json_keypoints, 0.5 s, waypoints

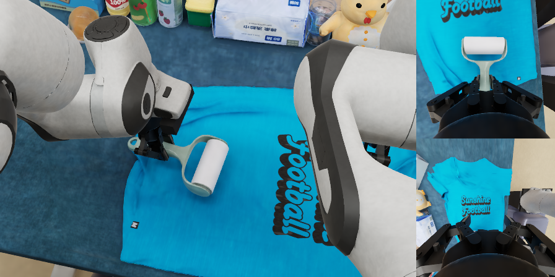R 325 -245 309, -3 0 -100, -100 0 3, 85. L 389 93 88, -3 -20 -98, -99 12 1, 24. Camera -113 -101 1055, 48 10 -87, 21 -98 0
{"right": {"points": [328.1, -245.7, 428.9, 377.3, -245.3, 307.5, 272.4, -245.3, 310.4]}, "left": {"points": [392.4, 117.3, 205.1, 367.0, 95.3, 87.9, 410.4, 90.2, 87.6]}}

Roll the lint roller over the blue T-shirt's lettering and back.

{"left": {"points": [405.2, 35.7, 201.0, 394.0, 19.5, 82.2, 414.2, 18.8, 82.1]}}
